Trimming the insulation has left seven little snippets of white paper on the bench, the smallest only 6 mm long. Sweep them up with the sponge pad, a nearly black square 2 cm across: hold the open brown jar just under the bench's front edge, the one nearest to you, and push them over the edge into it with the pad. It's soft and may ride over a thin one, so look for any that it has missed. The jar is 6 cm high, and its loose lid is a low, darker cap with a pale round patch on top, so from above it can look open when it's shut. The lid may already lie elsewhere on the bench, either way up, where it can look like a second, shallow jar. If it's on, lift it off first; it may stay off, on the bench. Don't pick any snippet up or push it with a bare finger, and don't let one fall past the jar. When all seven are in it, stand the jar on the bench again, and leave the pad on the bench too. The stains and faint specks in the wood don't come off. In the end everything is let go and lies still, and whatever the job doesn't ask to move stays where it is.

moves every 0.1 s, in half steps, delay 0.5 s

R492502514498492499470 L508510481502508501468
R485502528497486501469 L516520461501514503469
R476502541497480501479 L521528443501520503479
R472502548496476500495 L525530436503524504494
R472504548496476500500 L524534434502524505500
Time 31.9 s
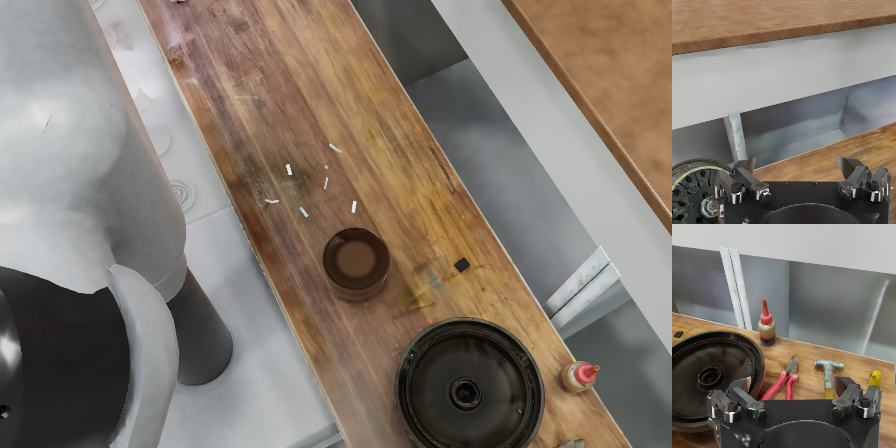C567 R559712245555559560572503431088e437627197 L465675443583555501505494400088e346630371

R473502549496476500500 L525532432503524504500
R473502549497476501500 L524532434503524504500
R474500552497476501500 L526532435501524503500
R483500532497486501500 L518518458499516502500
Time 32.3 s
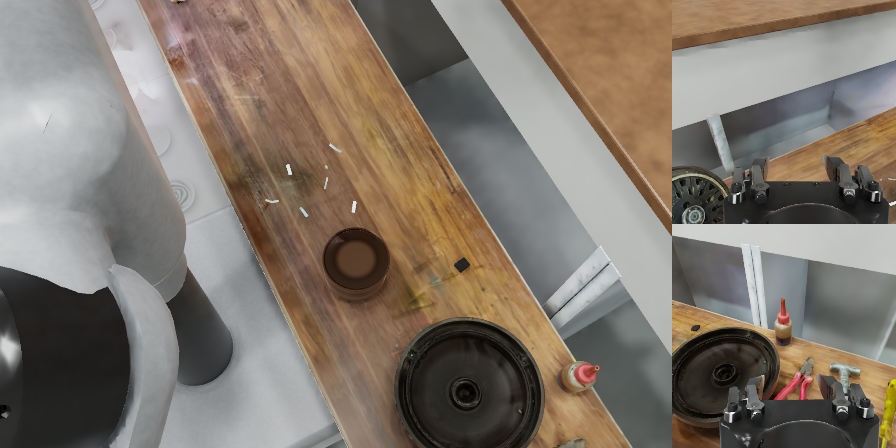C567 R555713251548560564579502439058e439626196 L468679436582557493494496400058e345629372

R482498533497486501500 L516520457501516503500
R476502541496480500500 L522528446503522504500
R473500551496476500500 L527530433503524504500
R484500534498484499500 L518518458502516501500
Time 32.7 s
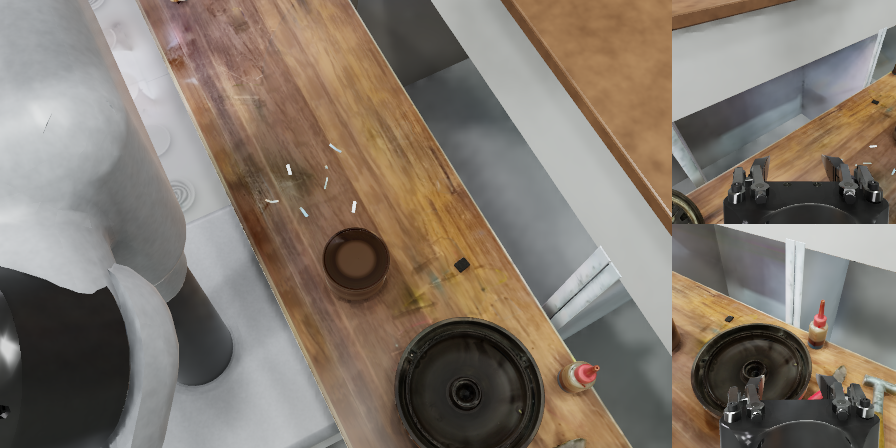C567 R550714260536562569588501453058e443624193 L473686423578560481478498403057e346628377

R485500533498484499500 L518518458502516501500
R476502541496478500500 L521528448503520504500
R473500549496476500500 L525530436501524503500
R482498533497486501500 L518518458502516501500
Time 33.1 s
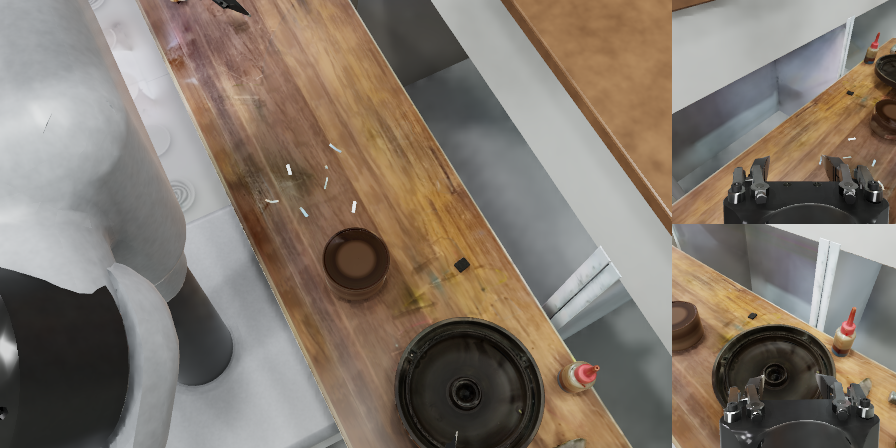C567 R545714268527565571593500464058e448623192 L477691412573562471465498406057e347628382

R483500532497484501500 L517520459501514503500
R476502541497478501500 L522526446503520504500
R475500550497476501500 L527530437503524504500
R483500532498486499500 L517520459502516501500
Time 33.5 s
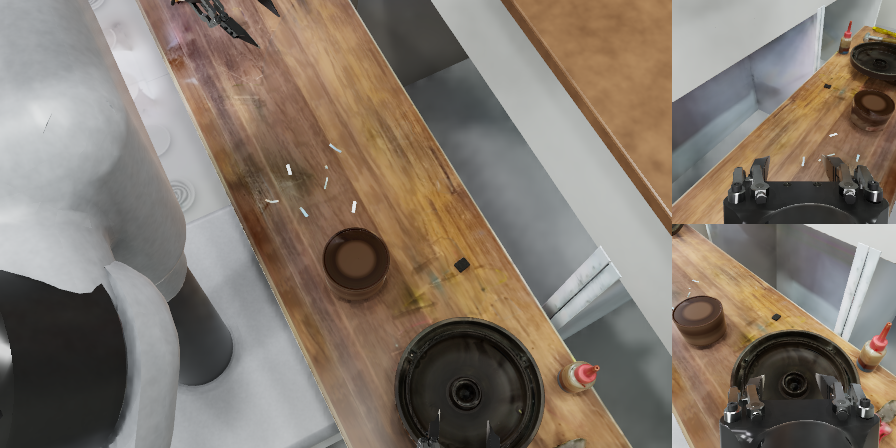C567 R541714276517566573597499478058e453623191 L481696402568564463453499412057e350629388

R484500530498486499500 L516520461502516501500
R476504541496480500500 L520528450503520504500
R473500549496476500500 L525530436503524504500
R483498532498484499500 L516520458501514503500
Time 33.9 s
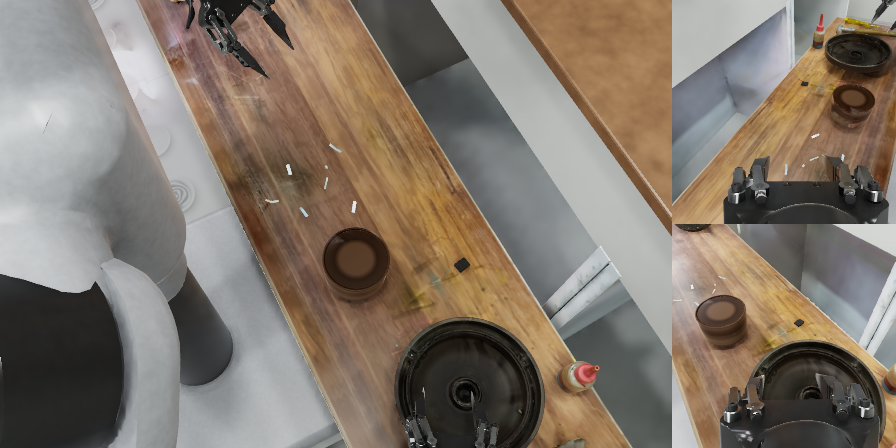C567 R537715283507568573600500491058e459624190 L485701392561566455441500419057e354631395

R484500530498484499500 L516520458501514503500
R476502540496478500500 L519528449503520504500
R476500549496476500500 L525530436501524503500
R485498533497486501500 L519518460501516503500
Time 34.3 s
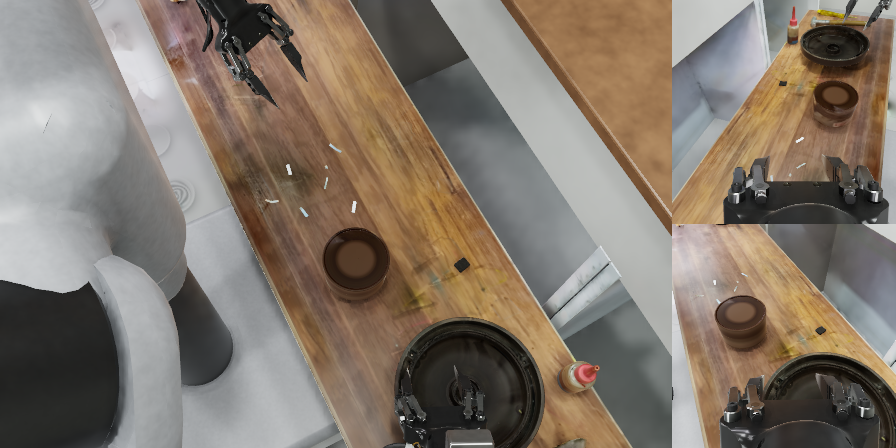C567 R532716291497570571600500504058e466625191 L489707382553568449431500428057e360634401

R484506534497486501500 L517522459501514503500
R474514545497480501500 L522532451504518502500
R472516556497478501500 L525536436501520503500
R485512533498486499500 L517522459499512502500
